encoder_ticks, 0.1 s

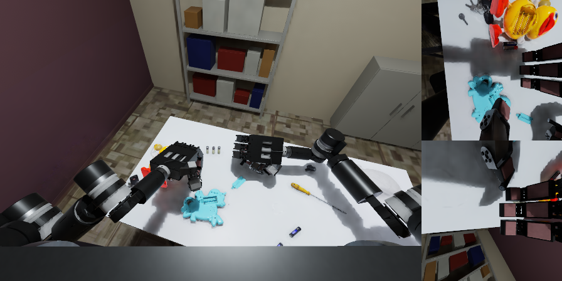R joints 145 -72 -134 -45 -36 -75 46, 582 -144 49, -34 66 -66, 73 63 26, 16, tips -22 93 160, -28 116 145, -39 126 113, -37 145 88. L joints 42 85 138 111 -5 -81 139, 435 67 103, 0 -87 -49, -70 -35 62, 76, tips -26 -97 158, -9 -176 184, -16 -198 159, -12 -215 128. Torso joints 13. Base. Camera 111 2 738, 64 0 -77, 0 -100 0
3703,1231,518,1532,1639,1200,2566,16,-22,93,160,-28,116,145,-39,126,113,-37,145,88,2530,3012,3619,3311,1991,1129,3627,76,-26,-97,158,-9,-176,184,-16,-198,159,-12,-215,128,13,0,0,2048

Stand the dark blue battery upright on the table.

3742,1218,488,1525,1592,1171,2506,15,-21,93,160,-28,116,145,-38,127,114,-37,146,89,2530,3012,3619,3311,1991,1129,3627,76,-26,-97,157,-9,-176,184,-15,-199,159,-12,-215,128,13,0,0,2048
